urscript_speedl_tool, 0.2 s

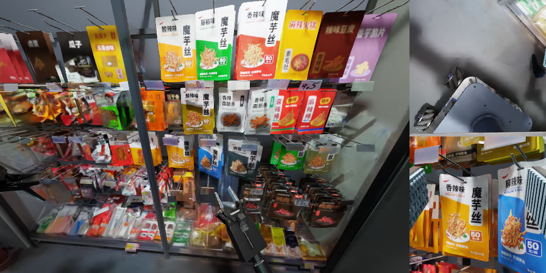R 71 414 404, -40 -43 81, 89 0 45, 60. L -494 306 246, 1 96 29, 77 -19 61, 84. Base. Camera 503, 0 38 93, 100 1 0

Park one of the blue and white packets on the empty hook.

speedl(in_tool([0.000, 0.000, 0.000, 0.00, 0.00, 0.00]), a=5) # right
rq_move(71) # right
speedl(in_tool([0.000, 0.000, 0.000, 0.00, 0.00, 0.00]), a=5) # left
rq_move(0) # left
set_base([0.044, -0.017, 0.00])
